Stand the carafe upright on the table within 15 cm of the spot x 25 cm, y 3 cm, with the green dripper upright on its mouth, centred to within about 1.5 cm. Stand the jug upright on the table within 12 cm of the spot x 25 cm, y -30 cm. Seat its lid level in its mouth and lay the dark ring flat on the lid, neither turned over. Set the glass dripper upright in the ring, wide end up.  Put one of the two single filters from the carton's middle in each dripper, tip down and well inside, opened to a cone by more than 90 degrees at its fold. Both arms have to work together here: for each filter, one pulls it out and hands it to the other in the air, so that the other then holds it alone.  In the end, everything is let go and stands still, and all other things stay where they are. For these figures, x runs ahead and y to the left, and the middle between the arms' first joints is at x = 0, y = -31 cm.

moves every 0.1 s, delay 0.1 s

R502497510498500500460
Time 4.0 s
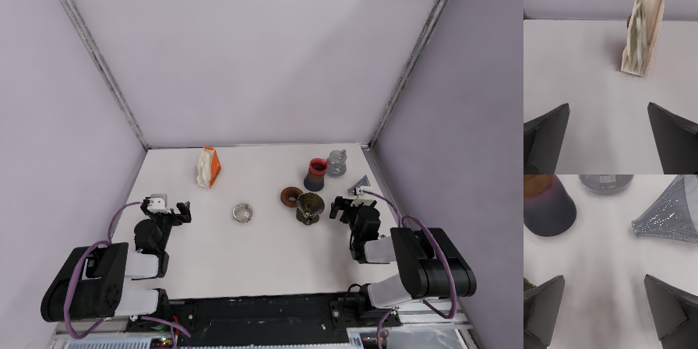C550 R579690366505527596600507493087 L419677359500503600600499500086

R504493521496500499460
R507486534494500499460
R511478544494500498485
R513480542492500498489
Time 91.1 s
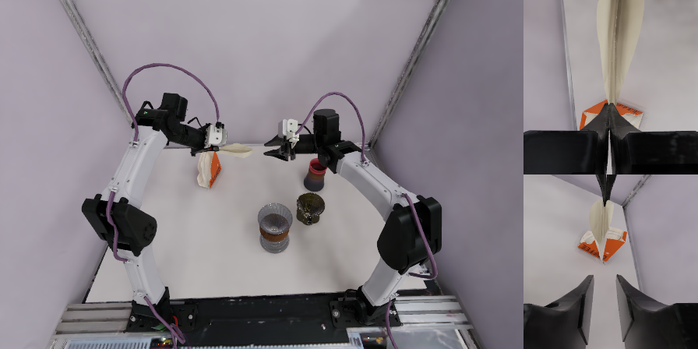C550 R498626375403516516506450586025 L463635383570564532494550414000

R497501504 L502498501
L502498501
L502498501
L501499500
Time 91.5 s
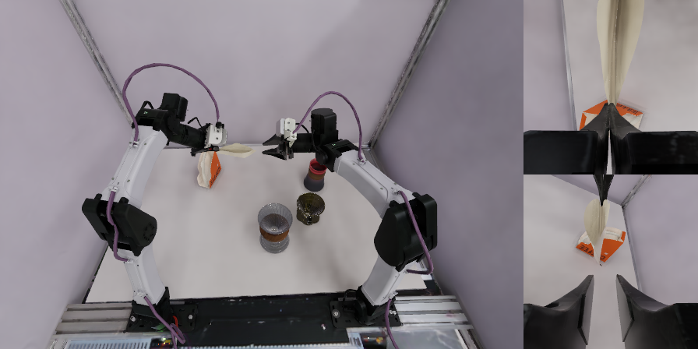C550 R497627377403517516506450586025 L463635383570563532494550414000

L501498500
hold
hold
hold
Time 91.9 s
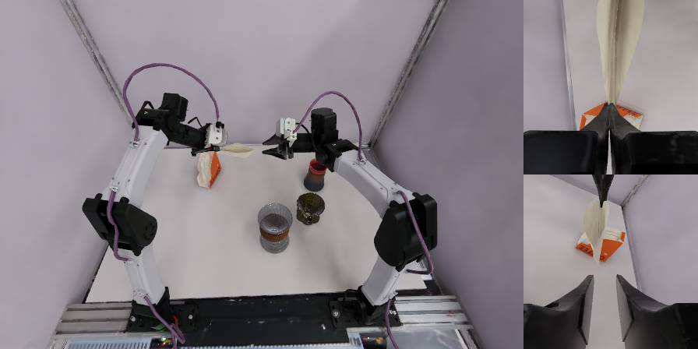C550 R497626377403516516506449586025 L463635383571563532494550414000

hold
R495501499
R491501500
R491501500
R491502502
R493504503
R493504504
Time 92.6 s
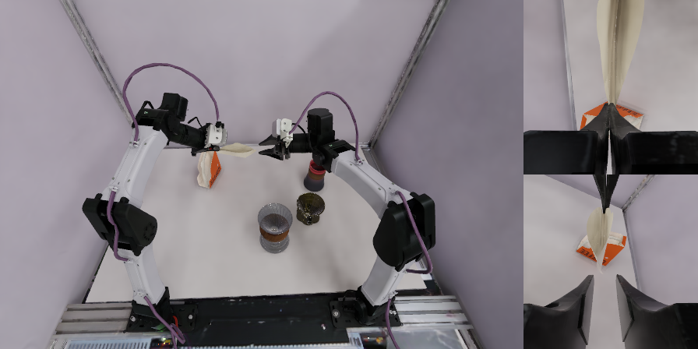C550 R494626376402516515505449586025 L463635383571563532494550414000

R492504504
R492503504
R494503504
R497502503
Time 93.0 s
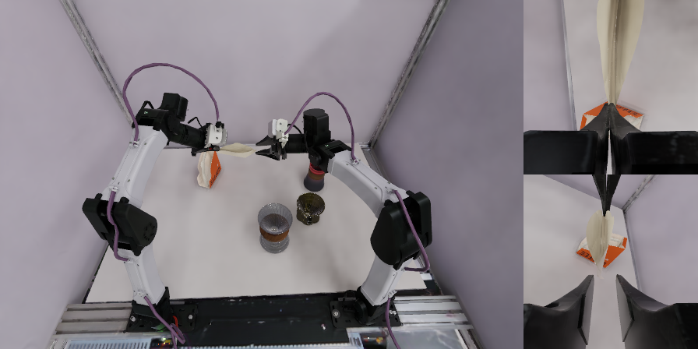C550 R492627376403516515505449586025 L463635383571563532494550414000

R499502503
R500502503
R500502503
R500502502
R500502502
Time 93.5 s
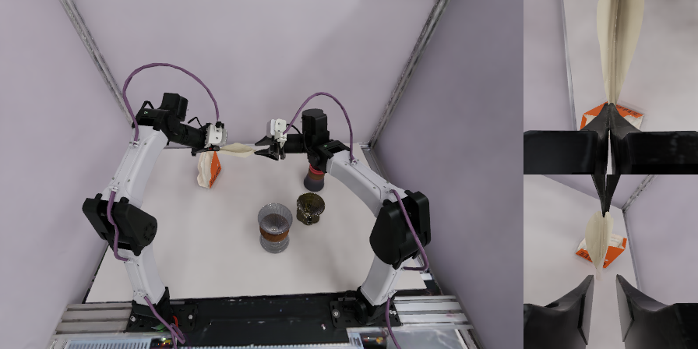C550 R491627377403516516505449586025 L463635383571563532494550414000

hold
hold
hold
R500499500500500501475
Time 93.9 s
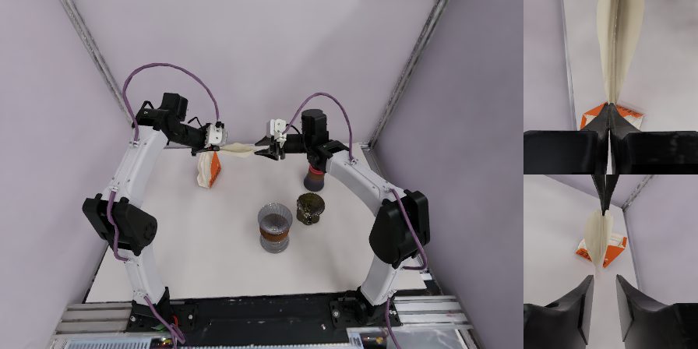C550 R491628377403517516506449586025 L463635383571563532494550414000

R500499500500500501475
R500500500500500500483
hold
hold
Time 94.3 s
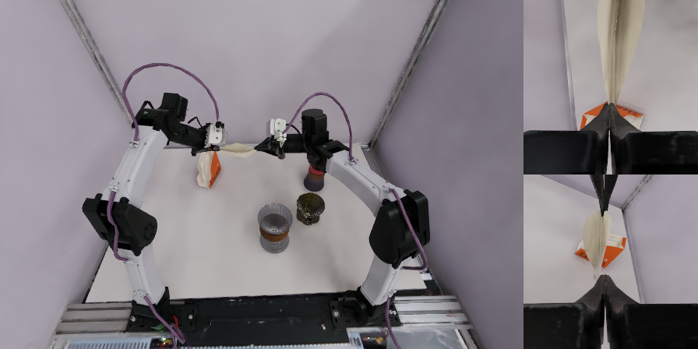C550 R491627377403516516506449586000 L463635383571563532494550414000

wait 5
L500500500500500500540
L500500500500500500540
L500500500500500500533
hold
hold
